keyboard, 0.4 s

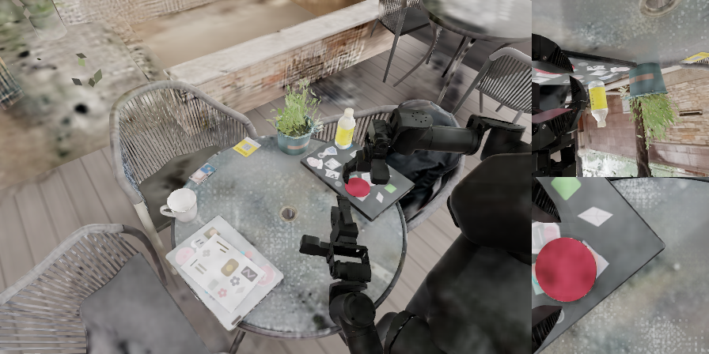R 328 896 704, 0 100 0, -100 0 4, 94. L 221 823 571, 5 14 99, 16 -98 13, 45. Camera 943, 0 77 64, 100 0 0

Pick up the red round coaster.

R> a2 f5 w1 e1 l1 L> r1 x1
